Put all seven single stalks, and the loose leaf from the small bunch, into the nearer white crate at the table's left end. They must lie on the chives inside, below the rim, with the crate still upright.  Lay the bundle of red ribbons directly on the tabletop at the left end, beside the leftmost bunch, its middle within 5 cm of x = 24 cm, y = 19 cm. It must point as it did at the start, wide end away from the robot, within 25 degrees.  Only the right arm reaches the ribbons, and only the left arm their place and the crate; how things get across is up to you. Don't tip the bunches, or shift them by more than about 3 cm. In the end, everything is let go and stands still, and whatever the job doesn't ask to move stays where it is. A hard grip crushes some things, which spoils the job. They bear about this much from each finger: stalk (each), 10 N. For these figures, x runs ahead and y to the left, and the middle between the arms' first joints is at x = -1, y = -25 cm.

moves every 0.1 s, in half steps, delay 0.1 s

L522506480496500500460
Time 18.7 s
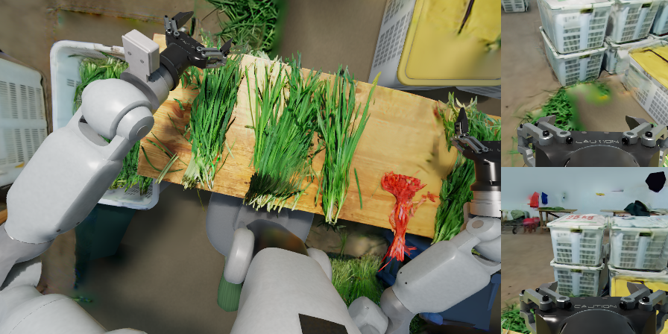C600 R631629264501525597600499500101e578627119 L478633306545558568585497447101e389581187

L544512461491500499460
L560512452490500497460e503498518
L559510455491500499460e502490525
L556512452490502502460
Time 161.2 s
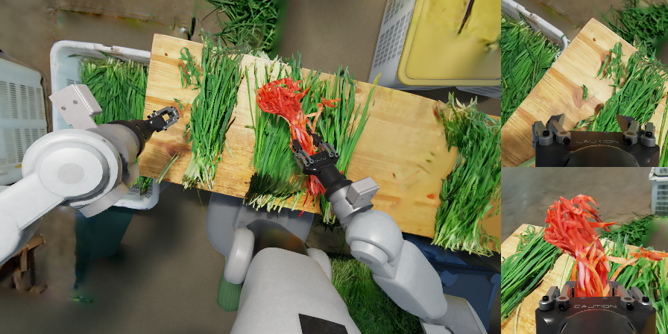C600 R527647248465567566594523527044e615613134 L445637256498597526591491540077e383521189

R431504528503490492490 L543492504500496496500
R431506526503488492490e483504587 L542492502500496494500
R432506525505490491490 L539492506500494496500
R432506523505490491490 L541494505500494496500e496572517
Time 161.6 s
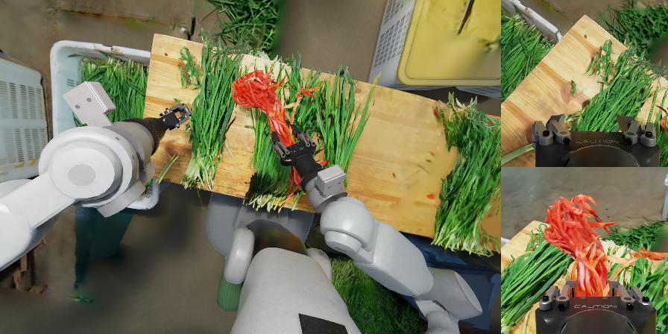C600 R515648253464567565593517533044e611616148 L452635256500597526589488543077e382529191

R428508518504488490490e473498582 L545494504500494494500
R431508521504488490490e476490585 L541498501498494494500
R430506519506486489490 L542498502500494494500
R431508515506486489490 L541496505501492493500
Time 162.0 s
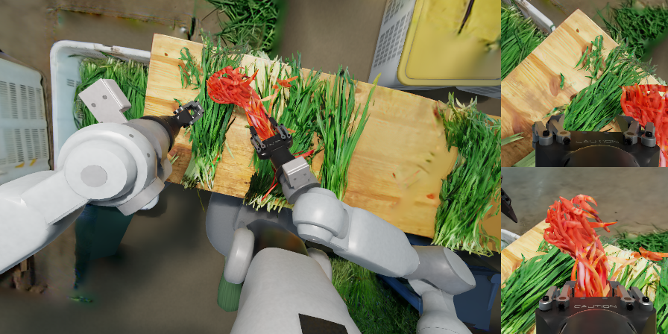C600 R499649258463567564590509542044e604616164 L461634257502597525586486548077e382544195

R435508511506488489490 L536498505500492494500
R461506509504492494490e489478558 L525500503500496496500
R467506505504492494490e496474555 L519500503500496496500
R471504508505492491490 L519500503500496496500
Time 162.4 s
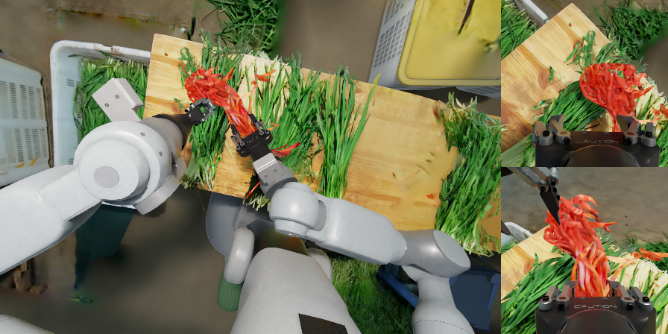C600 R488650259462567564587503549044e599614175 L467633258505596526583482552077e383553197

R464504502504492494490 L520500503499496496500
R473504502504494494490e493474546 L514502503499498496500
R479504502503496497490e501466551 L512502504500498496500
R483500507505496496490 L507502501
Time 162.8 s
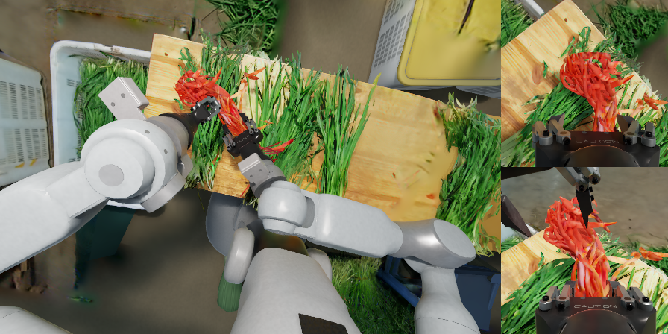C600 R482651260462567564585498553044e597610183 L470633258507596526582480554077e384557199

R484504502503496497490 L508502499499498498500
R483502500503496497490e496472538 L508502499
R486502502e500462548 L509500501499498498500
R488498507503496497490 L507502501
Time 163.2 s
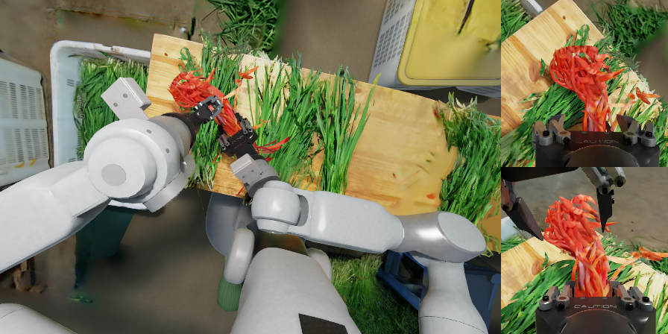C600 R479651260461567564583496555044e596606190 L472633258508596526581479555077e385558199

R493502503 L503502501
R496502500e500490511
Re501492508
hold
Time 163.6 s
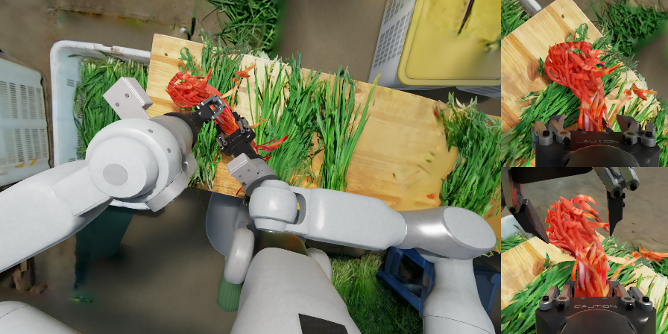C600 R478651260461567564583494556044e596603194 L473633258508596526581478555077e385559200

hold
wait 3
L503528507
L505556513
L504544505
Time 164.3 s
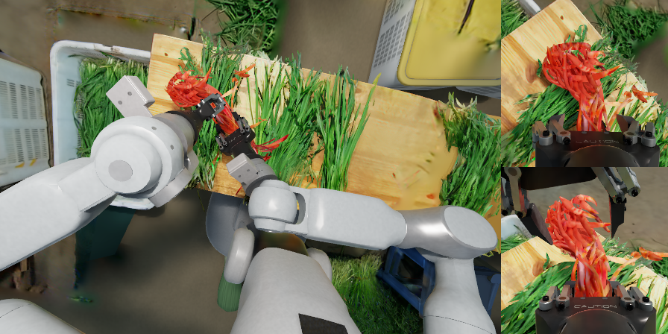C600 R478651260461567564583494556044e596602194 L473636260508596527581478555077e386561200

L502536506
L504540511
L504546505
L501526502
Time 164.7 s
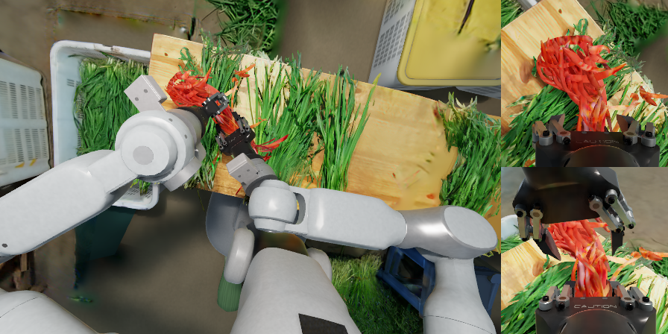C600 R478651260461567564583494556044e596602194 L474645262508596526581478555077e388567201

L501520502
L502522506
L503524503e503500507
L501518502e501496508
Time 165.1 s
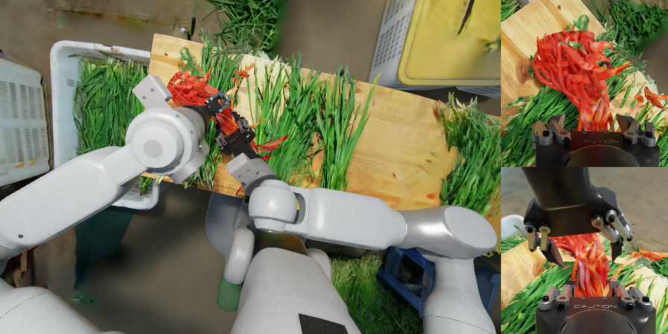C600 R478651260461566564583494556044e596602194 L474649263508596526580478555077e388569201

L499514503
L500514504
L501516502
L501516502
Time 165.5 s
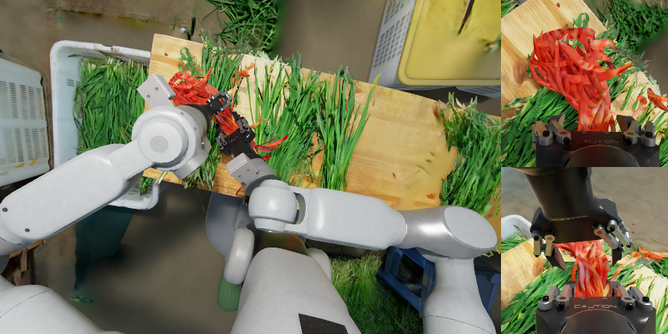C600 R478651260461566564583494556044e596602194 L474652264508596526580478555077e389569202

L500510500
L501504497
hold
hold
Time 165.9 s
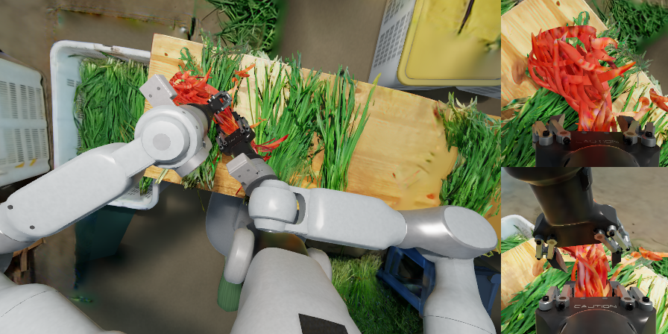C600 R478651260461566564583494556044e596602194 L474654264508596526580478555077e389570202

L499502498500500500460
L499502498500500500460
L500500500500500500460
L500500500500500500460
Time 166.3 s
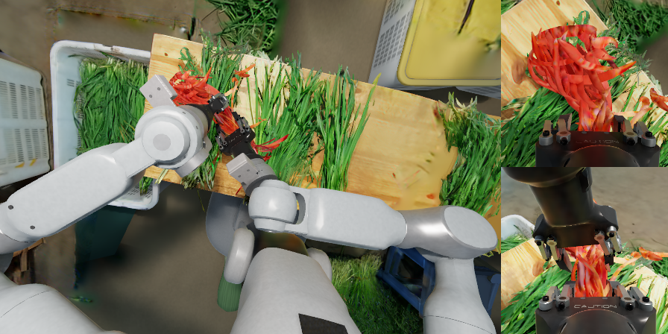C600 R478651260461567564583494556044e596602194 L474654264508596526580478555056e389570202

L500500500500500500460
L500500500500500500460
hold
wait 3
R500500500500500500522
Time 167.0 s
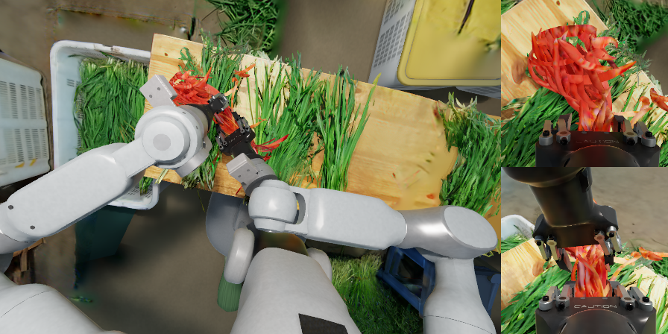C600 R478651260461566564583494556044e596602194 L474654264508596526580478555056e389570202

R500500500500500500522
R500500500500500500520
R500500500500500500506
hold
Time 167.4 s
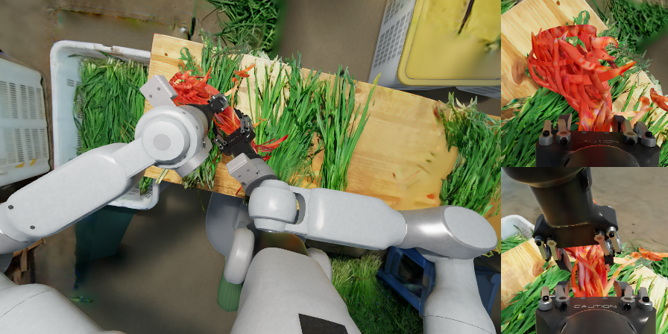C600 R478651260461566564583494556065e596602194 L474654264508596526580478555056e389570202

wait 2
R510472492
R519446484
R514450486e522464523
R522454485e530452527
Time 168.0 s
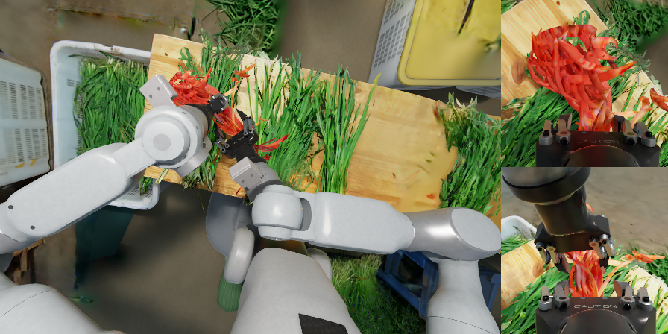C600 R480645258462567564583494556065e599601195 L474654264508596526580478555056e389570202

R537448485
R527458487500500500500
R532462487499500503500e538454513 L473500496501514504490
R548460485496502501500e553436513 L445498492505526507490
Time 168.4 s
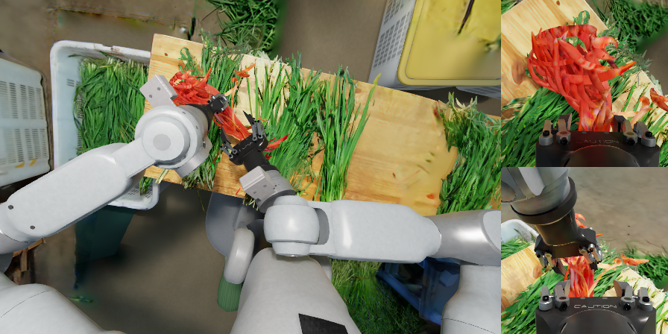C600 R485638256462567564583494556065e604594197 L474654264508596526580478555056e389570202

R541466494 L453498495503518507490
R537472491 L455496495503520507490
R554474489499502503500e558444489 L444496495505530507490
R567470490497502503500e569432483 L425494491504534509490
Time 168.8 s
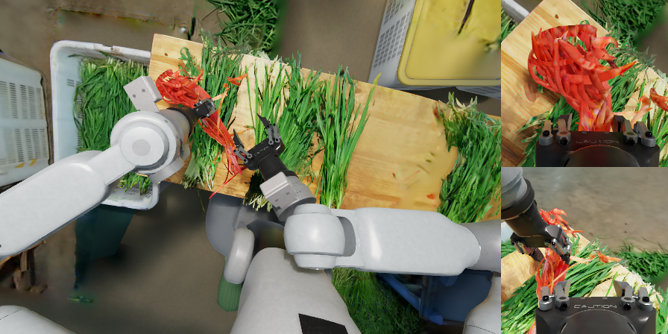C600 R495631254462567563584496554065e614584197 L464653263509596527591481538056e384556198

R567472490 L429492490501534508490
R571478493496502501500 L430490492499534507490
R569482494 L429490494499534507490
R542488496e537454479 L428490497497532508490
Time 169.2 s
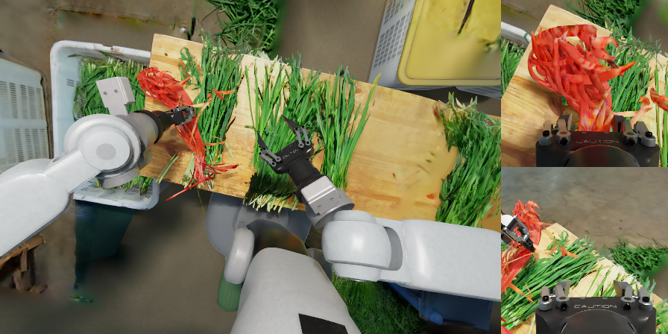C600 R509627253462568562585499553065e626574192 L450652261512596525598485512056e382536192

R514494497e514460503 L431492493492532507490
R499498496 L434516496492530507490
R498502494 L435538500495528509490
R498502494 L458534498496516506490
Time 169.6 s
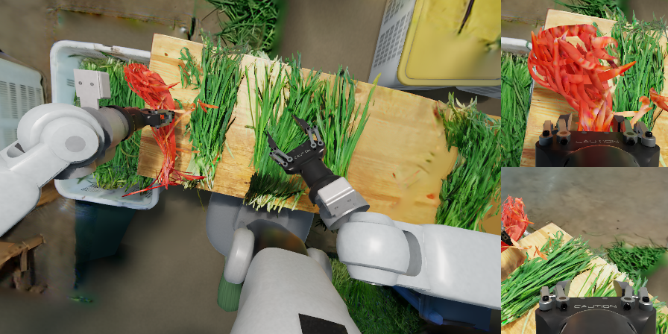C600 R513626253462568563585498553065e631567190 L437653259512598518599490489056e382527190

R499502496e500478511 L474542500499510503490
Re501472513 L483558500498512501490
L481564495496508501490
L486554502498504501490
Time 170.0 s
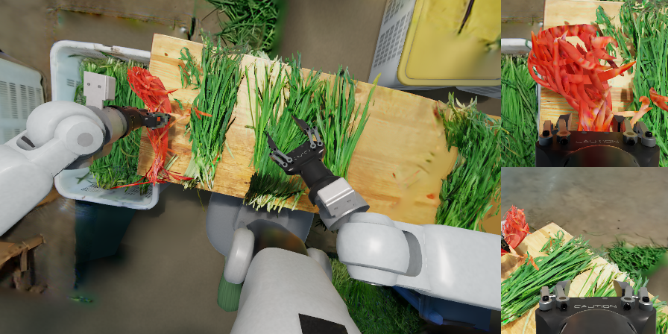C600 R513626253462568563585499553065e631565191 L432661259511598516598492479056e382531192

L490546502
L494540500498502501490
Re499478509 L496532500
Re499478509 L498526501
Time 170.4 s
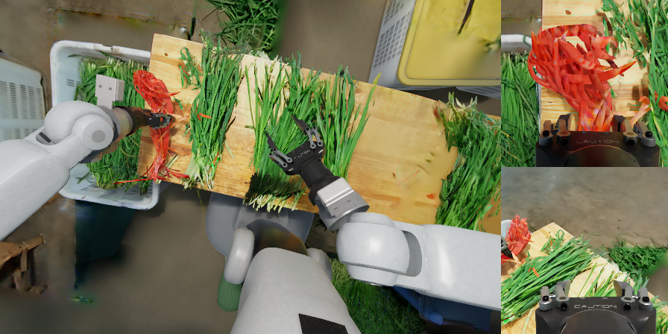C600 R513626253462568562585499553065e631565191 L430670259511598515597493477056e382539194

L496522501
L498516501
L498514501
L501514502
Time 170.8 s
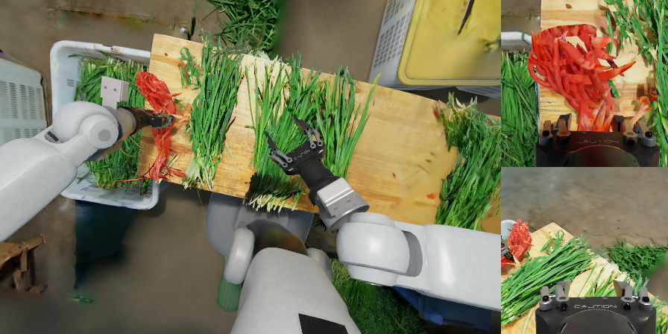C600 R513626253462568562585499553065e630562192 L430675259511598514597493477056e382543194

L500514500
L500512500
L500512500
Re498488505 L500508500
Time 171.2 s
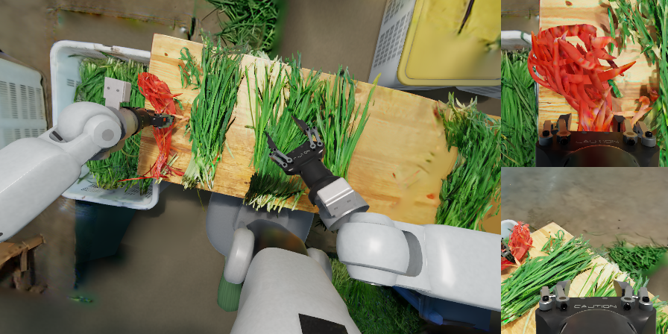C600 R513626253462568562585499553065e630562192 L430677259511598514597493477056e382545194

Re500488504
hold
hold
hold
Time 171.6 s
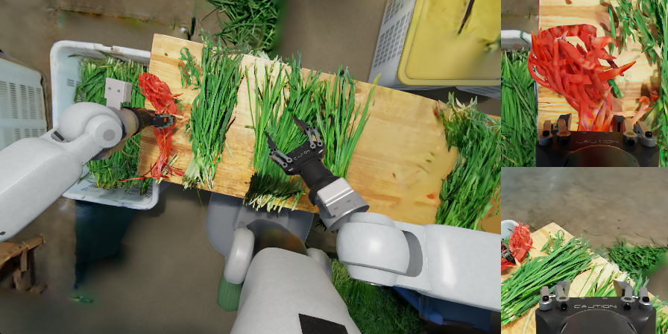C600 R513626253462568562585499553065e630561193 L430678259511598514597493477056e382545194

L500500500500502500519
L502500499500502500519
L500500500500500500517
L500500500500500500506
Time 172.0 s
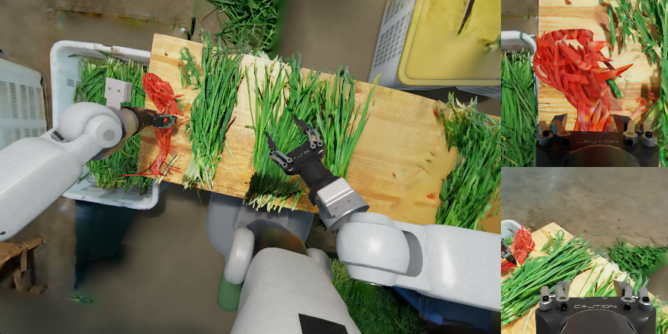C600 R513626253462568562585499553065e630561193 L429678259511598514597493476071e382545194

hold
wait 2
L500488500
L500476500
L501432502
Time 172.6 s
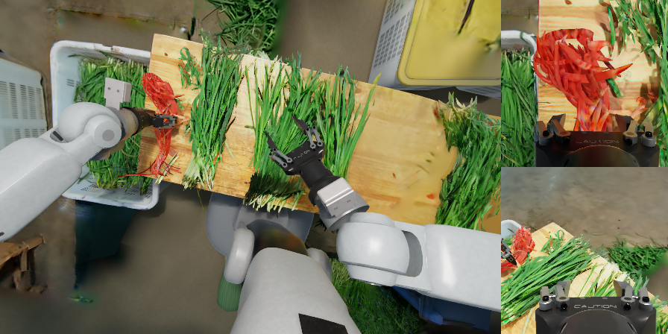C600 R513626253462568562585499553065e630561193 L429677259511598514597493476074e382543194

L503394503
L503376507
L504380500
L505428502
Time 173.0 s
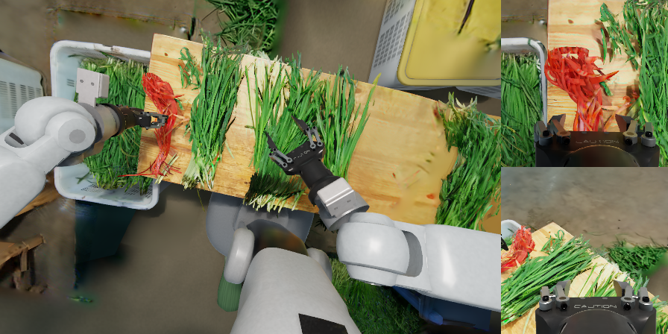C600 R513626253462568562585499553065e630561193 L429657259511598514597493477074e382529191

L503476503e508468503
L505500496e506484510
L501496502
hold
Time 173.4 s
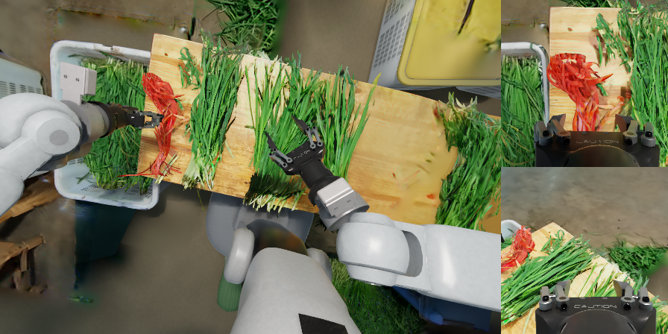C600 R513626253462568562585499553065e630561193 L429651259511598514597493476074e384521191

hold
hold
hold
hold
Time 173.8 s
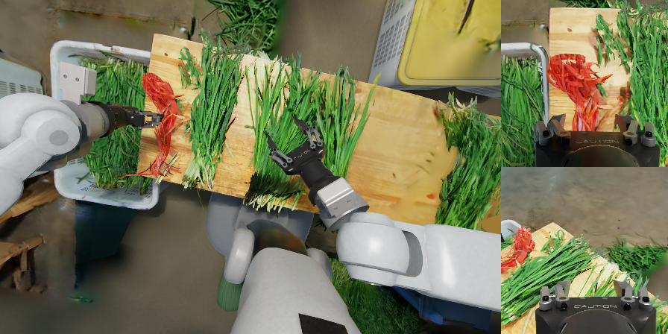C600 R513626253462568562585499553065e630561193 L429651259511598514597493476074e384521191

hold
hold
hold
hold
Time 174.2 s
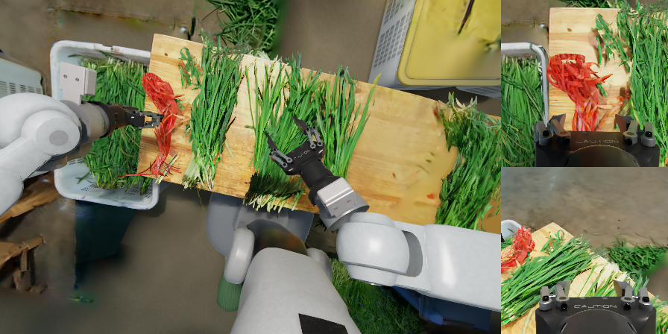C600 R513626253462568562585499553065e630561193 L430651259511598514597493476074e384521191

hold
hold
hold
hold
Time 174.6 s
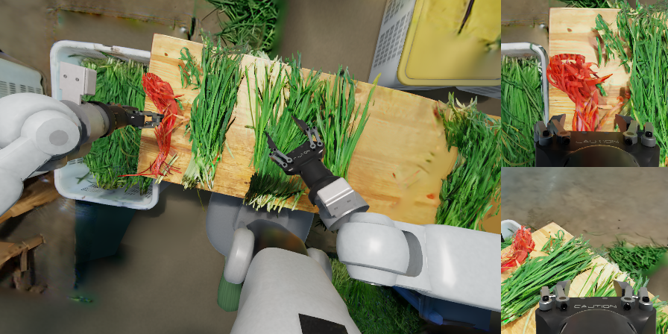C600 R513626253462568562585499553065e630561193 L430651259511598514597493476074e384521191

hold
hold
hold
hold
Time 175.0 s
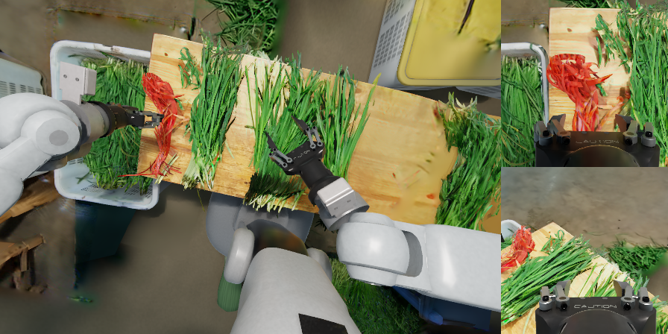C600 R513626253462568562585499553065e630561193 L430651259511598514597493476074e384521191

done
